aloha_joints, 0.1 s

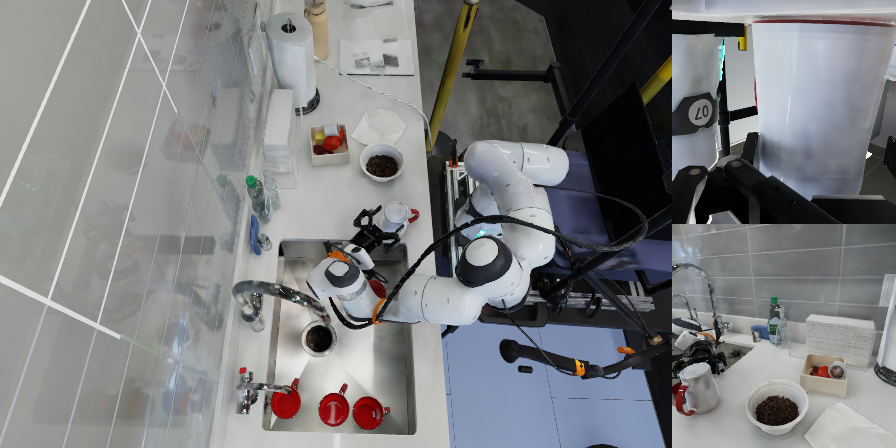R joints -93 -80 124 -111 14 73 126, 283 33 81, -66 -75 -1, 75 -66 -1, 88. Camera 419 673 1262, 3 -45 -89, -100 -7 0
[-1.618, -1.393, 2.157, -1.935, 0.245, 1.282, 2.193, 1.00]

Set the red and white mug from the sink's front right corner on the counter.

[-1.643, -1.402, 2.157, -1.885, 0.261, 1.232, 2.224, 1.00]
